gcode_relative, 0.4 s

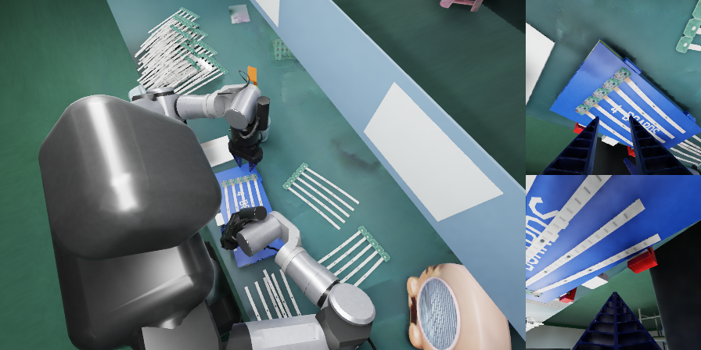R 116 52 80, -28 38 -88, -76 -65 -3, 0. L 281 208 135, -8 -12 -99, 56 -83 5, 40. Camera 142 -192 969, 19 37 -91, 89 -46 0

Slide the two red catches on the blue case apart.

T2 G91 G1 X-40.7 Y-16.1 Z-18.0 A4.7 B6.9 C6.6 S39.8
